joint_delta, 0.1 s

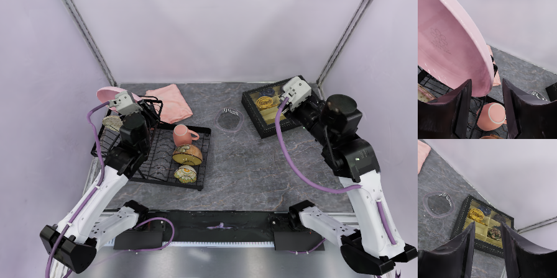R joints 21 55 84 -38 -3 -34, 274 -200 448, 89 42 -16, 44 -72 54, 34. L joints -26 53 52 -8 -38 -24, 324 250 333, 97 21 -13, 24 -92 32, 38. Camera -161 11 969, 50 2 -87, 1 -100 -2

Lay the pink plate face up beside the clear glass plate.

R500500500500500500501 L516513508537520516498
